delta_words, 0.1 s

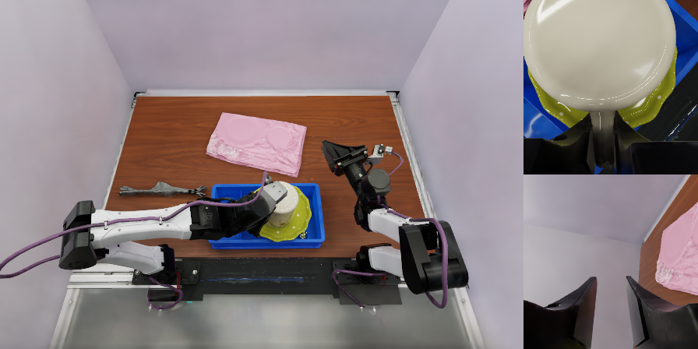R 197 731 526, -36 -12 92, 11 98 17, 31. L 7 794 325, 55 66 51, 68 0 -73, 13. Camera 947, 0 86 51, 100 0 0

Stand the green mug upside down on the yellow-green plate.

R right 1 up 3 tipaway 1 close 1 L left 3 down 10 away 3 ccw 2 close 13
